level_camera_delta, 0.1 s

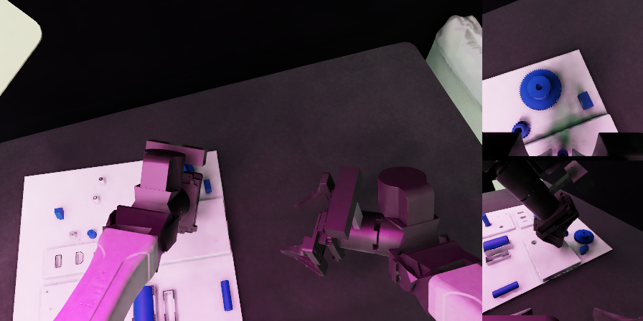R 93 661 217, -86 42 30, 33 0 94, 73. L -100 736 271, 11 81 57, 98 -1 -18, 23. Camera 769, 1 89 46, 100 -1 0

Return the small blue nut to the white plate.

R500500500500500500501 L501472504506500499501
